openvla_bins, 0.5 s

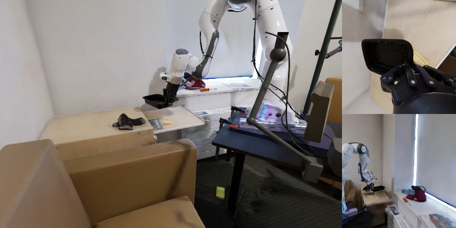R -20 -63 1123, -23 76 60, 60 60 -53, 11. Camera 428, 0 -93 -36

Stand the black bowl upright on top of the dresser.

77 122 138 128 60 104 0
